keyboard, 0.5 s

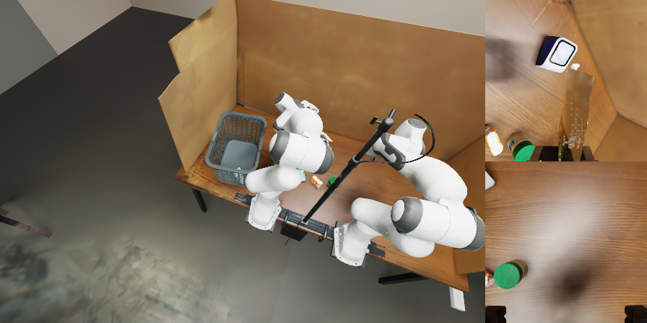R 726 957 620, 2 100 -1, 94 -3 -35, 78. L 376 951 859, 69 72 -1, 67 -64 39, 6. Camera 1300, 0 84 54, 100 0 0

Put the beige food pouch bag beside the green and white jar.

L> d38 f44 s18 i2 e6 l4 x1
